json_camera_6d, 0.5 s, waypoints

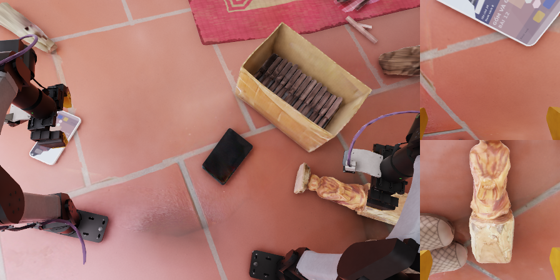R 400 100 721, 2 39 92, 31 -88 36, 92. L -373 -44 755, 11 34 93, -8 -93 35, 92. Camera 857, 10 -34 -93
{"right": {"position": [0.400, 0.100, 0.721], "rotation": [-0.951, -0.275, 0.142, 0.309, -0.879, 0.363], "gripper": 0.092}, "left": {"position": [-0.373, -0.044, 0.755], "rotation": [-0.991, 0.113, 0.071, -0.082, -0.934, 0.349], "gripper": 0.092}}

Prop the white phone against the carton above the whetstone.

{"right": {"position": [0.401, 0.100, 0.722], "rotation": [-0.951, -0.275, 0.143, 0.308, -0.879, 0.363], "gripper": 0.093}, "left": {"position": [-0.456, -0.002, 0.771], "rotation": [-0.785, 0.619, -0.017, -0.607, -0.763, 0.222], "gripper": 0.093}}
